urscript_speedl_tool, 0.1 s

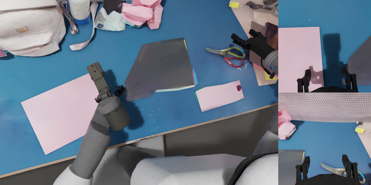R 519 636 343, -25 57 78, 95 0 30, 72. L 59 810 143, 2 92 40, 86 -22 45, 72. Camera 852, 21 96 18, 98 -21 0

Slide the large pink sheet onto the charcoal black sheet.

speedl(in_tool([0.000, 0.000, 0.000, 0.00, 0.00, 0.00]), a=5) # right
rq_move(0) # right
speedl(in_tool([-0.006, -0.001, 0.004, 0.00, 0.00, 0.00]), a=5) # left
rq_move(47) # left
